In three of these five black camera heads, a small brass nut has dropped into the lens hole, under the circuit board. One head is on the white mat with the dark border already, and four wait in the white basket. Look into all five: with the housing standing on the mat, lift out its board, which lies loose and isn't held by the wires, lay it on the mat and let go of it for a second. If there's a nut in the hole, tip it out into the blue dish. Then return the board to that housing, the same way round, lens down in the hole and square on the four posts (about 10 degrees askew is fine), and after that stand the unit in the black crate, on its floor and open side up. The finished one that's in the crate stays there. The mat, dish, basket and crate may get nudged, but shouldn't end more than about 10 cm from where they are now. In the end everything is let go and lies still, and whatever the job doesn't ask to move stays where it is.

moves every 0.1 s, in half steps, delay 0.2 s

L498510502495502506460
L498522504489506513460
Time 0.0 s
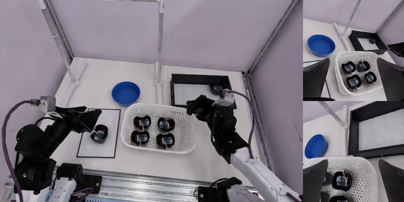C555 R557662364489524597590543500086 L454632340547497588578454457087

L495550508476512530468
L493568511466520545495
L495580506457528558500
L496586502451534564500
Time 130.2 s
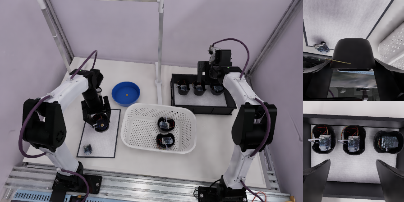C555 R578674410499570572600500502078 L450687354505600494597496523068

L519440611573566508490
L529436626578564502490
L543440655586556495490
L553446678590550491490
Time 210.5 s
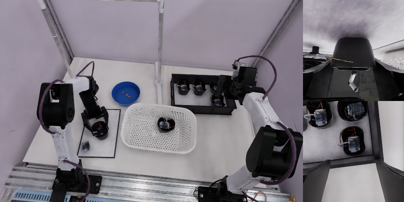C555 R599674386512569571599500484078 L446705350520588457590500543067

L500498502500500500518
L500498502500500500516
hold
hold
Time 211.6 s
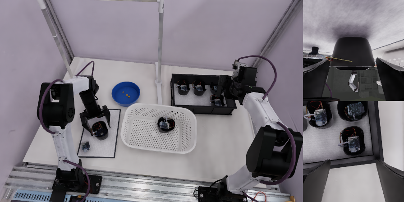C555 R599674386512569571599500484078 L446705351520589458590500543084

L491402491557500531500
L468434458563500537480
L447472438568500543480
L423510422574498544485
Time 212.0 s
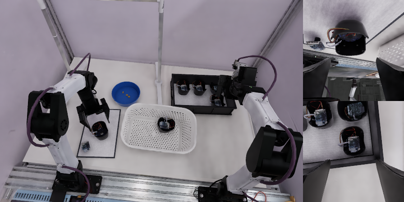C555 R599674386512569571599500484078 L446690351512598483591496541079

L412524431580498546500
L422542458575500538500
L434552479565500535500
L457556510544500524500
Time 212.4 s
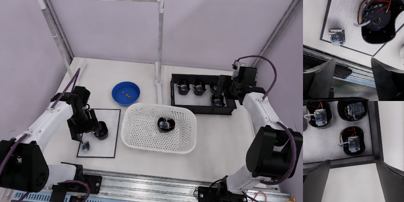C555 R599674386512569571599500484078 L435692332495599515591498541065

L472554522528500518500
L483532534519500512500
L489518535517500511500
L490508529515498509500
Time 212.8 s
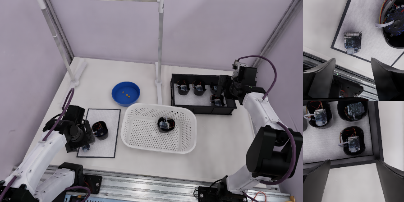C555 R599674386512569571599500484078 L431699330489595528592499540065

L490506523515498509500
L490506519513498507500
L491508517513498507500
L493506515510500505500
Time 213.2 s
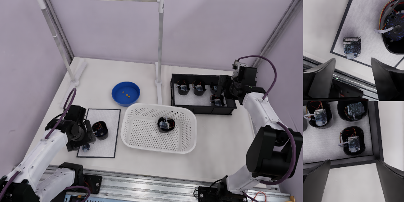C555 R599674386512569571599500484078 L431700332487595529592500540065

L495502512508500503500
L497498510506500501500
L499498506
hold
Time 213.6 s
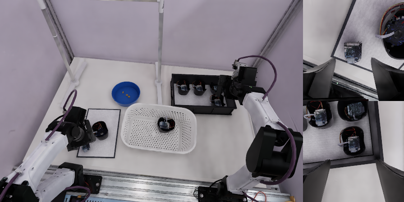C555 R599674386512569571599500484078 L430701334485593534592500540065

hold
L502502496
L502502496
L502502496
L502502496
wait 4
L498512500
L496524500
L496536502
L499538508
